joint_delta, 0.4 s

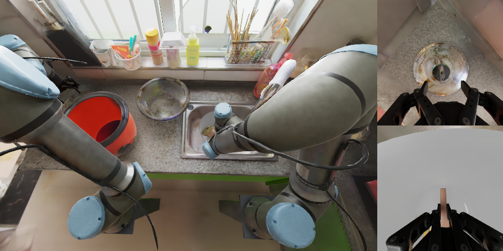R joints -52 -122 -132 -23 84 146, 409 -195 40, -6 -18 -98, -95 31 0, 18. L joints -46 -114 -95 -62 91 -2, 529 641 264, 0 0 -100, 72 -70 0, 87. Camera 69 -6 917, 43 2 -90, 3 -100 -1

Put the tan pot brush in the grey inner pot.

R500500500500500500482 L503469479549500503499
